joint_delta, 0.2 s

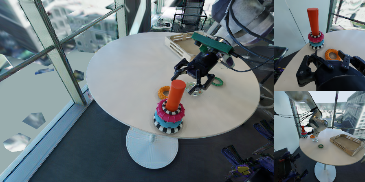R joints -1 27 3 -119 65 117 40, 536 202 78, -8 82 -56, 100 8 -1, 87. Camera 291 530 438, 61 -34 -71, -49 -87 0

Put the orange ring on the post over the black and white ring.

R491559493558494500494501
